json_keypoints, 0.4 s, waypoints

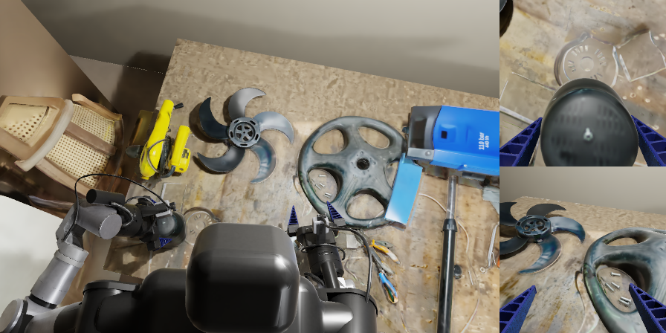R 334 -220 142, 94 15 -29, 17 -99 3, 103. L 265 219 119, 15 -49 -86, -95 -31 1, 95. Camera 25 -28 1323, 34 0 -94, 4 -100 1
{"right": {"points": [220.4, -238.4, 176.8, 323.4, -159.4, 140.1, 344.1, -281.0, 143.8]}, "left": {"points": [246.6, 277.7, 222.0, 210.4, 201.2, 119.5, 319.2, 237.3, 118.2]}}

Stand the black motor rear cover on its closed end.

{"right": {"points": [221.8, -235.6, 183.9, 324.3, -171.3, 145.6, 340.3, -252.4, 141.7]}, "left": {"points": [272.3, 275.1, 251.3, 251.5, 179.4, 172.6, 312.7, 214.4, 149.0]}}
